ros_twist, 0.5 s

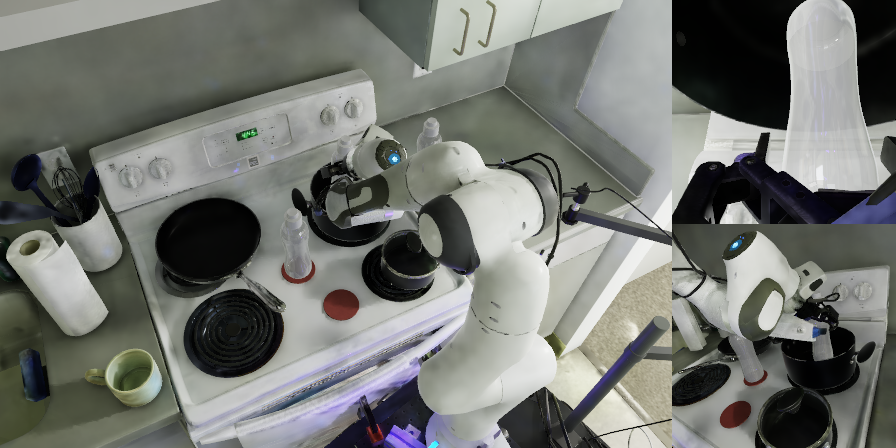R 645 -176 144, 68 -18 -71, 27 96 1, 88. Camera -173 477 1147, 51 -39 -76, -61 -79 0

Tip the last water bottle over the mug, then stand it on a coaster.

twist: {linear: {x: 0.000, y: 0.000, z: 0.000}, angular: {x: -0.01, y: 0.01, z: 0.00}}
gripper: {position: 0.048}
